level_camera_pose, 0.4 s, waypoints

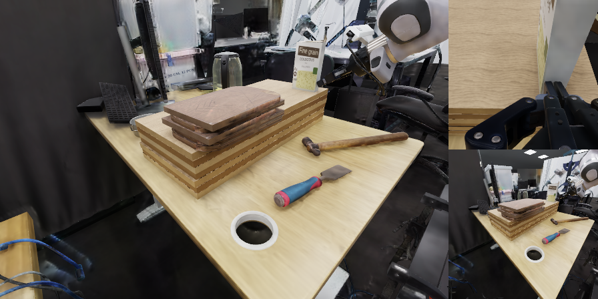R 335 196 779, -57 56 60, 73 1 69, 7. Camera 357, -2 50 86, 100 4 0
R584549445443556560573501569007

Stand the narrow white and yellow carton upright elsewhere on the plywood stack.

R581551448445558560574500567006
